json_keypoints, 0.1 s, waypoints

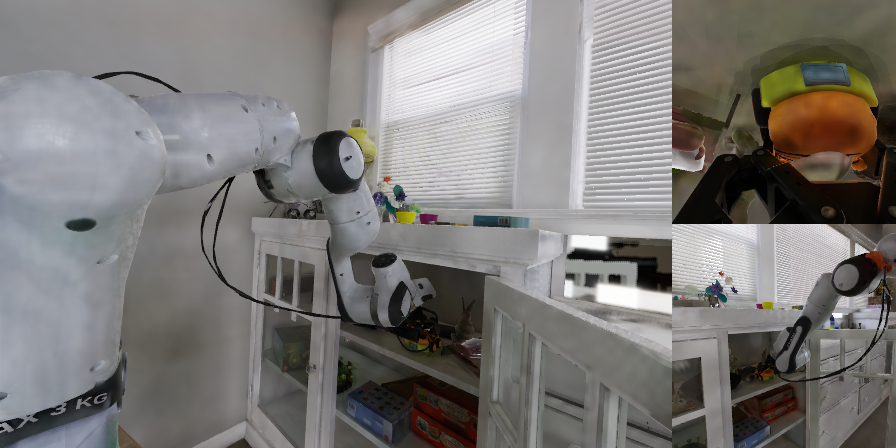R 824 -118 43, 67 -14 -73, 20 98 -1, 72. Camera -65 -345 373, 84 55 0, 54 -84 6
{"arm": {"points": [743.6, -100.8, 130.4, 814.6, -163.0, 43.2, 833.2, -73.4, 42.6]}}

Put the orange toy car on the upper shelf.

{"arm": {"points": [748.8, -107.5, 124.6, 825.2, -149.1, 38.0, 835.2, -98.4, 37.9]}}
